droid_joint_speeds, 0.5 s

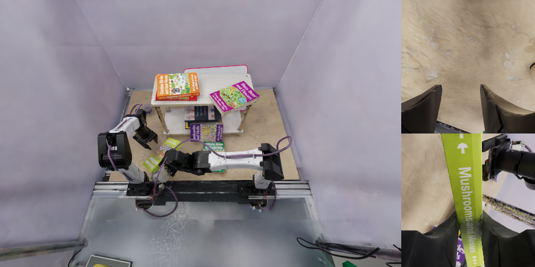R joints 85 97 79 -21 15 -67, 120 159 214, 32 72 -62, 43 47 77, 24. L joints 3 93 58 -52 -1 -49, 255 297 52, 2 3 -100, 79 -62 0, 50. Camera -176 -3 952, 49 1 -87, 0 -100 -1

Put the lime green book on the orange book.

[0.08, 0.01, 0.20, -0.13, 0.23, 0.01, 1.00, 0.00, 0.00, 0.00, 0.00, 0.00, 0.00, 0.42]
